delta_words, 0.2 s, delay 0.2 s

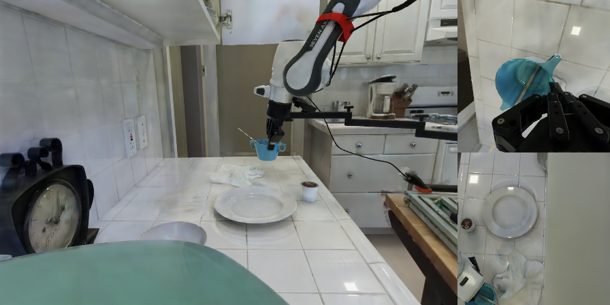R 142 215 892, -13 96 23, 13 25 -96, 4. Camera 322, -1 25 97, 100 3 0

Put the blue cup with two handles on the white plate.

R right 4 up 21 near 68 ccw 14 close 4
